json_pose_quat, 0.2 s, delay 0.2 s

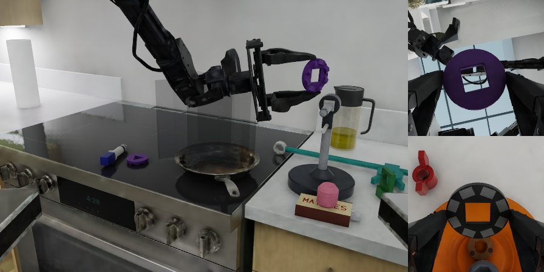R 247 -568 114, 47 -54 -69, -76 -65 -1, 58. L 345 -182 288, -14 -97 19, -11 20 97, 58. Camera -290 7 397, 94 0 -33, 0 -100 0
{"right": {"position": [0.247, -0.568, 0.114], "rotation": [0.161, 0.835, -0.387, 0.356], "gripper": 0.058}, "left": {"position": [0.345, -0.182, 0.288], "rotation": [0.771, 0.632, -0.086, -0.002], "gripper": 0.058}}

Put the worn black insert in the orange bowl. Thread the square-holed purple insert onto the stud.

{"right": {"position": [0.248, -0.573, 0.088], "rotation": [0.157, 0.841, -0.384, 0.347], "gripper": 0.045}, "left": {"position": [0.349, -0.183, 0.297], "rotation": [0.776, 0.624, -0.090, 0.008], "gripper": 0.045}}
